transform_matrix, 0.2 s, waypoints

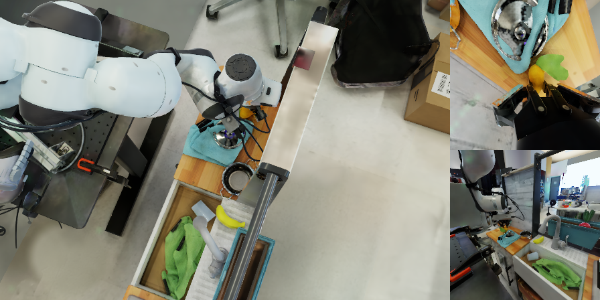R 620 247 21, 11 14 -98, -78 62 0, 24. Camera 704 -201 1215, -9 23 -97, 93 38 0
matrix: -0.612 -0.783 0.111 0.620 -0.771 0.622 0.138 0.247 -0.177 -0.001 -0.984 0.021; gripper: 0.024

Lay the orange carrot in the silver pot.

matrix: -0.614 -0.783 0.104 0.619 -0.771 0.622 0.134 0.246 -0.169 0.002 -0.986 0.036; gripper: 0.000
